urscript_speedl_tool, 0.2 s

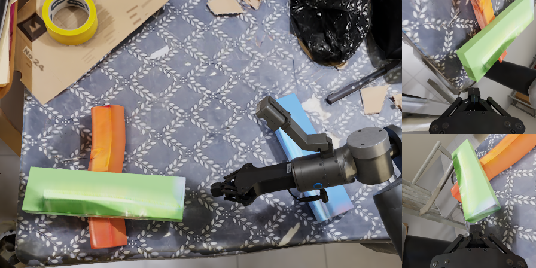R 86 768 165, -89 44 -11, 22 64 74, 0. L -280 760 182, 61 76 -22, 66 -64 -39, 0. Camera 883, 8 94 33, 100 -8 0

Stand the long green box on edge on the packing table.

speedl(in_tool([-0.016, -0.005, 0.024, 0.12, -0.06, 0.03]), a=5) # right
rq_move(255) # right
speedl(in_tool([-0.025, -0.006, 0.010, -0.07, -0.12, -0.01]), a=5) # left
rq_move(255) # left
